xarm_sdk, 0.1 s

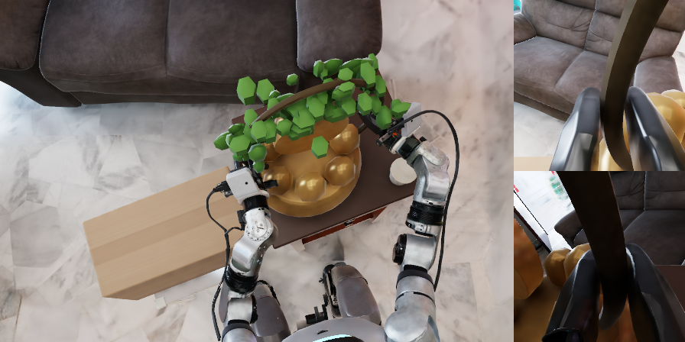R 443 -237 962, 90 42 -11, 37 -88 -30, 15. L 429 40 962, 98 -5 -19, -2 -99 17, 16. Camera 135 14 1859, 27 1 -96, -29 -95 -9
right.set_servo_cartesian([442.7, -236.6, 962.3, -109.3, -71.3, -46.9])
right.set_gripper_position(160)
left.set_servo_cartesian([428.8, 40.1, 962.4, 138.7, -75.2, 39.1])
left.set_gripper_position(178)

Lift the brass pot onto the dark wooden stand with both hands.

right.set_servo_cartesian([446.8, -253.8, 986.3, -97.1, -73.9, -59.7])
right.set_gripper_position(0)
left.set_servo_cartesian([433.1, 21.0, 990.0, 115.2, -76.2, 61.6])
left.set_gripper_position(0)
